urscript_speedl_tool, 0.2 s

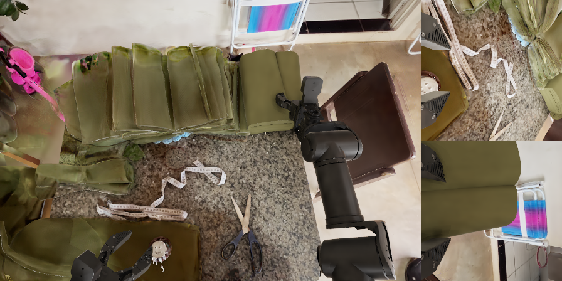R 301 804 500, 4 62 79, 100 -1 -5, 80. L -190 735 0, 37 73 58, 85 -1 -53, 64. Camera 868, 0 93 37, 100 0 0

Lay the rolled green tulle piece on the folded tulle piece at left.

speedl(in_tool([-0.028, 0.001, 0.021, 0.00, 0.00, 0.00]), a=5) # right
rq_move(67) # right
speedl(in_tool([0.000, 0.000, 0.000, 0.00, 0.00, 0.00]), a=5) # left
rq_move(104) # left
